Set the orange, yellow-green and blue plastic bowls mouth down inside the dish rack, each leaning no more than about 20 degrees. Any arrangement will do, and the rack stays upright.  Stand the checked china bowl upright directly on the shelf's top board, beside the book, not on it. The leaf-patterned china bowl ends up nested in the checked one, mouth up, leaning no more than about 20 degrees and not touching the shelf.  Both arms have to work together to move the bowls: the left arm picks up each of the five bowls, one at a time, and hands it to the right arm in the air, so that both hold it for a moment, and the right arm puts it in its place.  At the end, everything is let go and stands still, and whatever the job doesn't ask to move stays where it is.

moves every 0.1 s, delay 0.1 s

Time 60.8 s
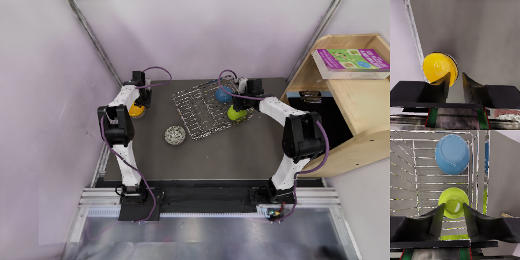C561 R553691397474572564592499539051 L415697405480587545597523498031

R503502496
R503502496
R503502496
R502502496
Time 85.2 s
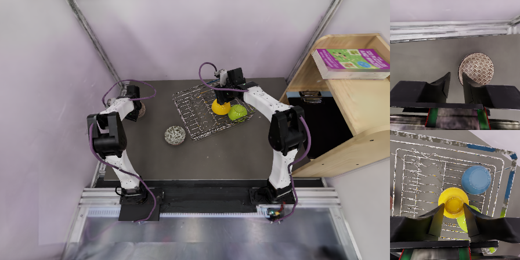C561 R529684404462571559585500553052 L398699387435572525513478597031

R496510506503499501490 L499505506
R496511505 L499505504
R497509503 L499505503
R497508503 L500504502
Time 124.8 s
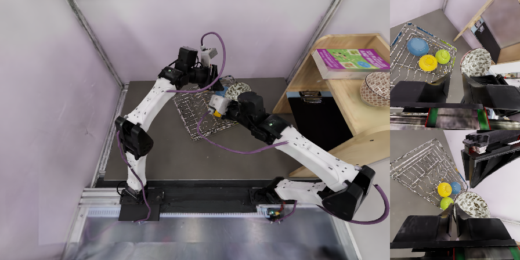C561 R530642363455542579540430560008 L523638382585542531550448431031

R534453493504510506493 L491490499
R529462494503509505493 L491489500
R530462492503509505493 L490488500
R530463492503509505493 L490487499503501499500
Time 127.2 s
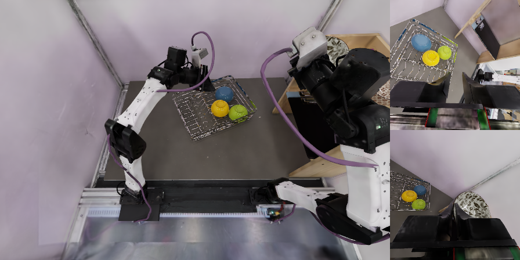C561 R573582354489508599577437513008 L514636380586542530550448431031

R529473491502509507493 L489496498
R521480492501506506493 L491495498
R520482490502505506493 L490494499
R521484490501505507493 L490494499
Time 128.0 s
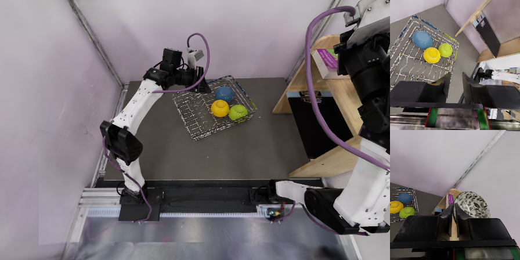C561 R595565349515496599583447485008 L509637378585543530550447431031

R530499489500507512493 L487494498503500498500
R530507491499506514493 L488495498503501499500
R528514493497505514493 L489494499503501499500
R525521496495503515493 L489494499503501499500
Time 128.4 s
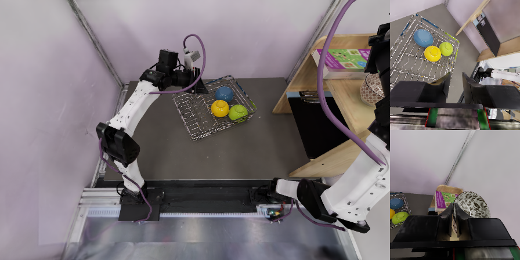C561 R609564344532496595584455470008 L506637378586542530550447431031

R522527499493501516493 L488496498
R516526500494499514493 L490497497
R512531500491498513493 L491496498
R507533502490496512493 L493496498
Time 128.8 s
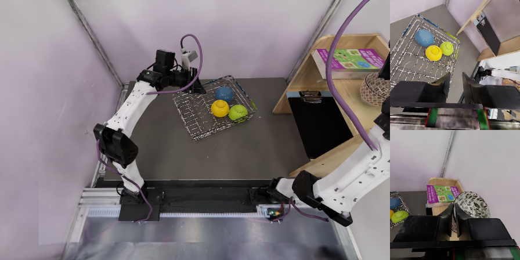C561 R618569342538505592586463466008 L504637377586542530550447431031

R504531503490496511493 L494497499
R504532504489496510493 L495497499
R501530504489496509493 L496497499
R500525502490496507493 L496496499
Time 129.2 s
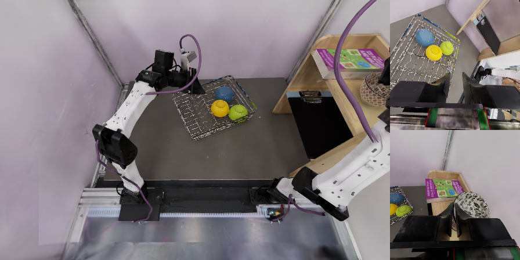C561 R621577343537516592590467470008 L503637377586542530550448431031

R498522500492497505493 L496496499
R497517498494497503493 L497496500
R496514496495497502493 L498498500
R495511496496497502493
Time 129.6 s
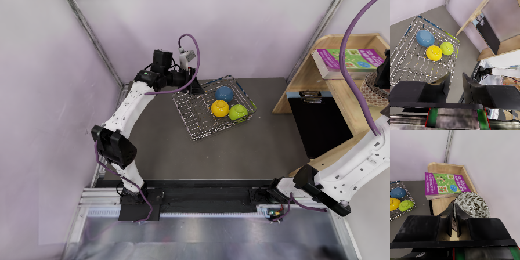C561 R623582344535523591591470472008 L502636377586541530549448430031

R494510495496498501493
R493511496497497501493
R493512496497497501493
R493509496497498501493
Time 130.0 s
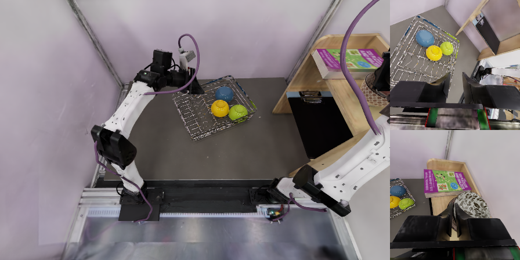C561 R622586343535527590592470474008 L502636377586541530549448430031

R494504497
R496503498
R496503497
R496502497
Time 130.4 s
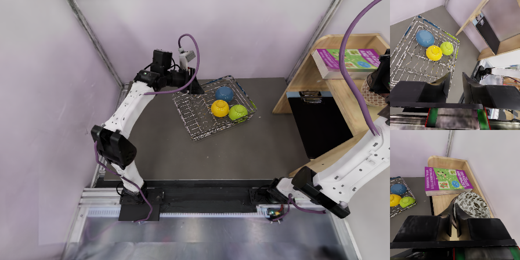C561 R622586343534527590592470474008 L502636377586541530549448430031

R496502497
R496502497
R496502497
R496502498
R497501498
R498502499
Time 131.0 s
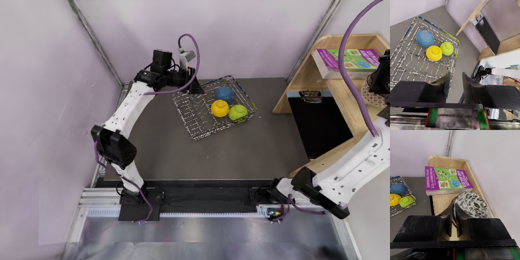C561 R622586343534527590592470474008 L502636377586541530549448430031

R498502499
R499502499
R499502499
R499502499
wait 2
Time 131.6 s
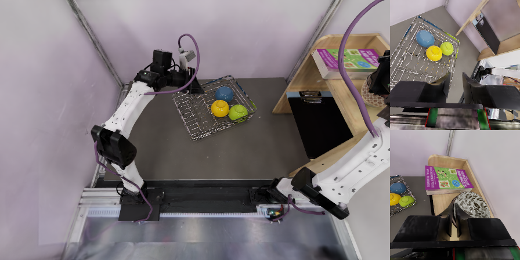C561 R621586342534527590592469475008 L502636377586541530549448430031

hold
hold
R500500501500499501525
R500500501500499501525
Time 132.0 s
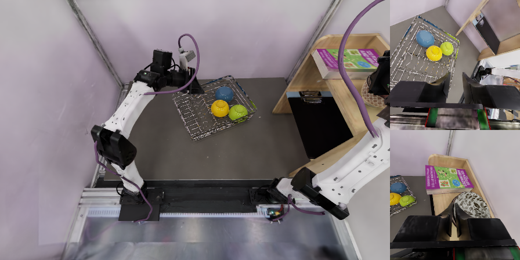C561 R621587342534528590592469475009 L502636377586541530549448430031

R500500501500499501522
hold
hold
hold
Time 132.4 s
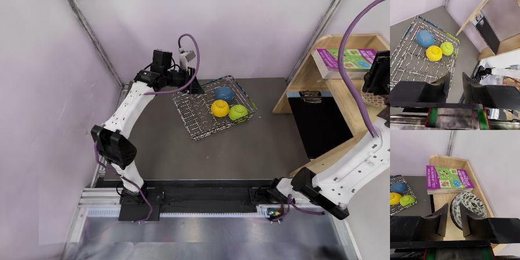C561 R621586342533527590592469476032 L502636377586541530549448430031

R501502501
R501500502500501501500
R500497502501501501500
R494489502503501500500
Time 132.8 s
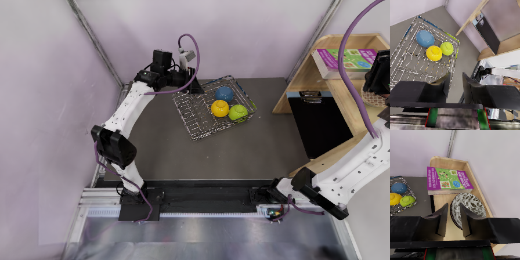C561 R621585342533526591592469476032 L502636377586541530549448430031

R489482502504501499500
R477478500506502499500
R469480497505503501500
R479492495503504503500
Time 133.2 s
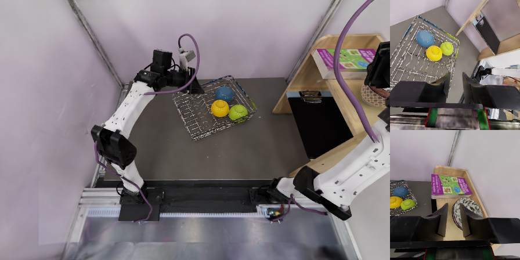C561 R613577344529518594591466478032 L502636377586541530549448430031

R482497490502507503500
R488504489500509503500
R482506491500507503500
R489506490500508503500
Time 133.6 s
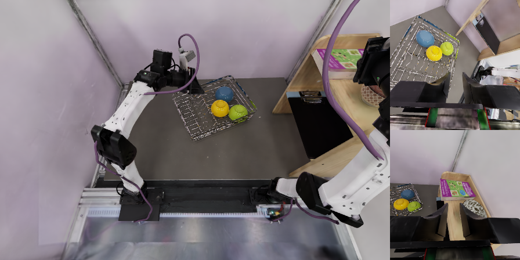C561 R603574342527514595592466479032 L502636377586541530549448430031

R496506489499509503500
R500505491499510503500
R499506494499508502500
R498506494499507502500
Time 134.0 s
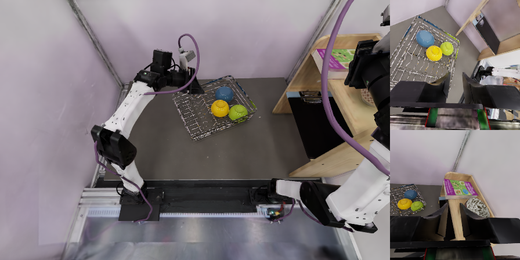C561 R599574340529514595591467477032 L502636377586541530549448430031

R500505493500507502500
R501504493500507502500
R501505495500506502500
R499505496500505502500
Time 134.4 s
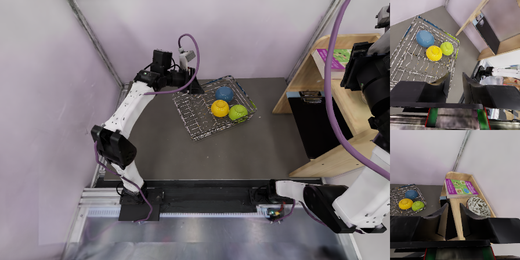C561 R597574338530513594591467475032 L502636377586541530549448430031

R500505497499505502500
R501504498500505502500
R504504499500505502500
R505504499499505502500
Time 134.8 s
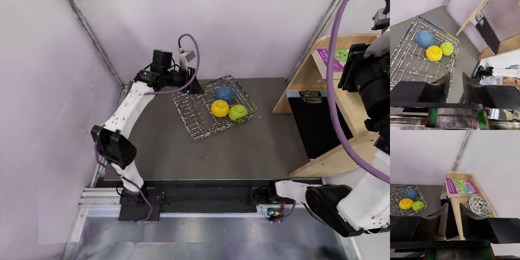C561 R597574338531513594591467474032 L502636377586541530549448430031

R503504500499504502500
R503503500499504502500
R502503501499503501500
R501503501
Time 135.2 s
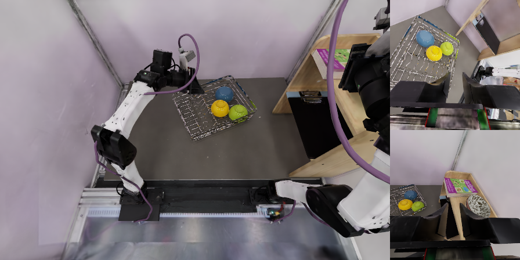C561 R597574338534513593590468472032 L502636377586541530549448430031

R500503500
R500502500
R499502501
R499502501
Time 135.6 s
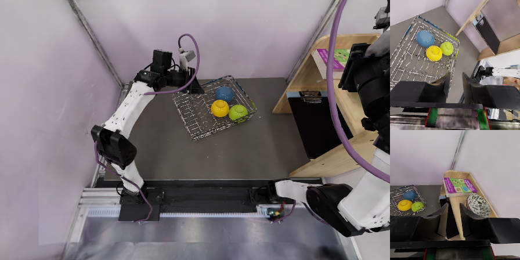C561 R597574338535513593590468471032 L502636377586541530549448430031

R499502501
hold
hold
hold
hold
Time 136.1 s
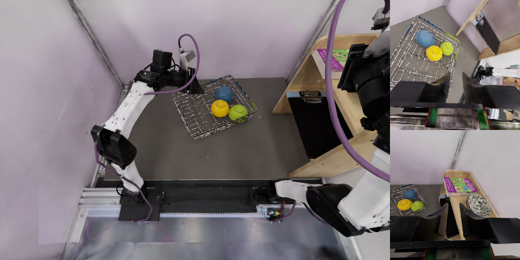C561 R597575338535514593590468471032 L502636377586541530549448430031

hold
hold
hold
hold
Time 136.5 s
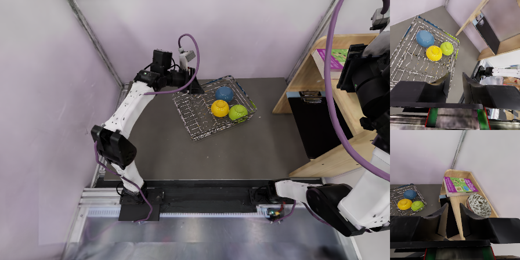C561 R597575338535514593590467471032 L502636377586541530549448430031

hold
hold
R500498499
hold
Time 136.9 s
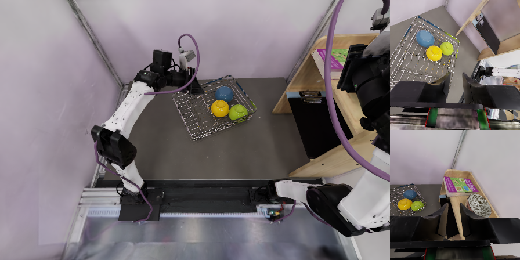C561 R597575338535514593590467471032 L502636377586541530549448430031

hold
hold
hold
hold
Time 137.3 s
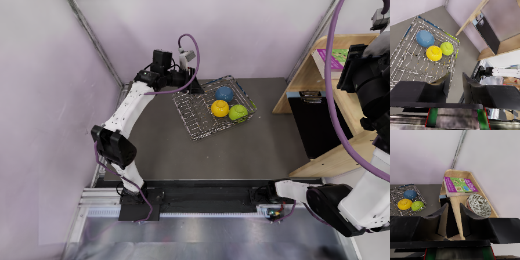C561 R597575338535514593590467471032 L502636377586541530549448430031

done
